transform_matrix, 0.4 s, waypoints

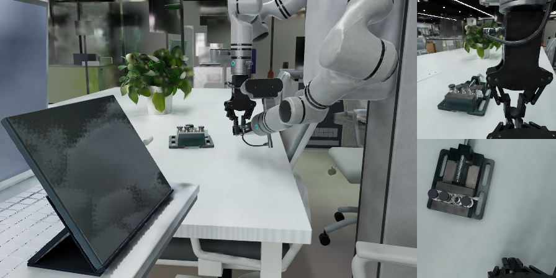R 243 -89 85, 0 0 -100, -91 -42 0, 17. L 240 -82 60, 40 -86 -33, -90 -43 1, 10. Camera 207 1005 283, 11 -97 -22, -99 -11 0
right matrix: 0.423 -0.906 0.004 0.243 -0.906 -0.423 0.003 -0.089 -0.001 -0.004 -1.000 0.085; gripper: 0.017
left matrix: 0.145 -0.905 0.401 0.240 -0.293 -0.426 -0.856 -0.082 0.945 0.006 -0.327 0.060; gripper: 0.010

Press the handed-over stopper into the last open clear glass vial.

right matrix: 0.423 -0.906 0.003 0.243 -0.906 -0.423 0.002 -0.090 -0.001 -0.004 -1.000 0.085; gripper: 0.010
left matrix: 0.146 -0.904 0.401 0.240 -0.293 -0.427 -0.855 -0.082 0.945 0.007 -0.328 0.060; gripper: 0.026
